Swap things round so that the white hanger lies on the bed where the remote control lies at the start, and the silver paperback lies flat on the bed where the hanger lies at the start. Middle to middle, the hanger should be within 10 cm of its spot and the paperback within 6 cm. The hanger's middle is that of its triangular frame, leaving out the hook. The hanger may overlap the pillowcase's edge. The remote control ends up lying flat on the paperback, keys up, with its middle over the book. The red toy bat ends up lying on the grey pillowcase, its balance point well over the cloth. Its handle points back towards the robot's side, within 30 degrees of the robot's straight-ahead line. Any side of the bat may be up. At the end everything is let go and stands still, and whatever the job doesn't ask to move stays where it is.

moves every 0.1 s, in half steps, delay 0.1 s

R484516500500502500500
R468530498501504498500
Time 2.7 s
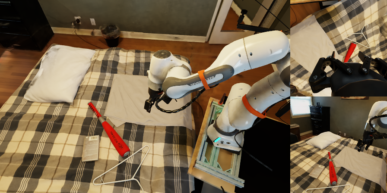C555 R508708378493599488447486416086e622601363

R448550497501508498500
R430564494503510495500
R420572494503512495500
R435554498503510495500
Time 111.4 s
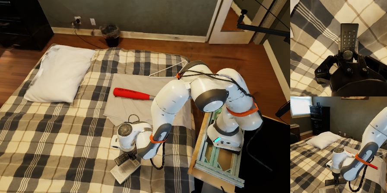C555 R474780332500600498562499422050e552632356

R465518437506486498490
R467540447504488499490
R471556462504492499490
R472566470504492499490
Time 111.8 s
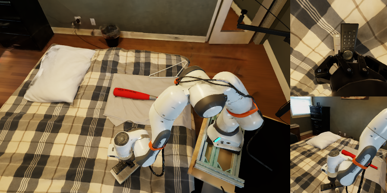C555 R471781323500600498567499426050e550635352

R472568472504492499490
R474552478504494501490
R475546484
R479540491
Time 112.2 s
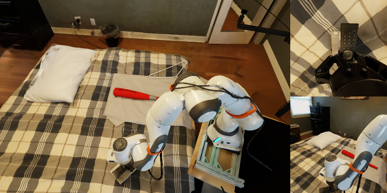C555 R470789320501600499570498428050e547641351

R480538495
R481536499
R481536499
R479534499
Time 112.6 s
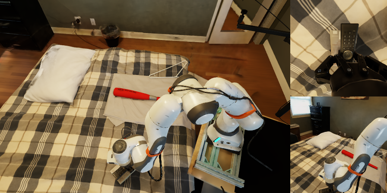C555 R470792319502600499570497429050e545644350

R479534497
R479532497
R479528499
R479522499
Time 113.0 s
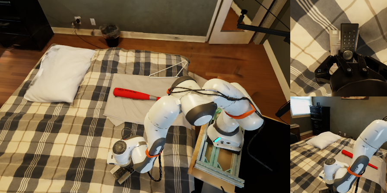C555 R470795319503600499570497429050e544646350

R481518499
R481516499503500505490
R481514499503500505490
R482514501
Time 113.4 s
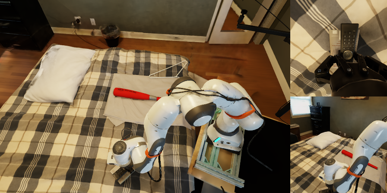C555 R470795319502600499570498429050e544647350

R484514500
R488512501
R494508500
R496506501
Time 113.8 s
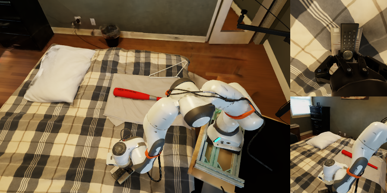C555 R468796319500600500570500429050e543648349

R500504500
R502504501
R502504501
R502504501
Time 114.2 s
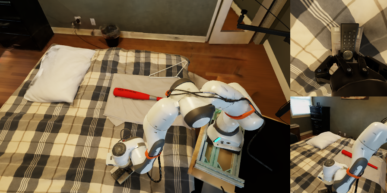C555 R468796319500600500570500429050e543648349

R502506501
R502508501
R502512501
R502516501
R502520501
R500500500
hold
R500498500
hold
R500498500500500500537
R500498500500500500537
R502498499500500500537
R502496499500500500529
